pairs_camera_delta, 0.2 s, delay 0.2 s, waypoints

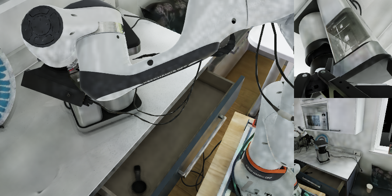R -208 -90 788, -12 7 99, -93 -35 -8, 88. Camera 1057, 0 -65 -76

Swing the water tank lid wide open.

position x=-5 y=+15 z=+19 rotation rx=-0.2 ry=-1.4 rz=-0.1
